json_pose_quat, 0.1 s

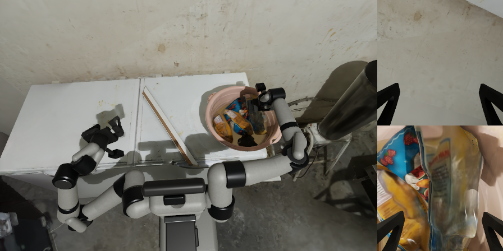R 456 -440 172, 37 0 -93, 5 -100 2, 89. L 274 254 424, 94 -2 -35, -11 93 -35, 89. Camera -120 -45 1073, 48 -1 -88, -7 -100 -2
{"right": {"position": [0.456, -0.440, 0.172], "rotation": [0.005, 0.982, 0.025, 0.190], "gripper": 0.089}, "left": {"position": [0.274, 0.254, 0.424], "rotation": [0.560, -0.145, 0.808, -0.114], "gripper": 0.089}}

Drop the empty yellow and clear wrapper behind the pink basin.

{"right": {"position": [0.448, -0.443, 0.170], "rotation": [0.010, 0.984, 0.021, 0.176]}}
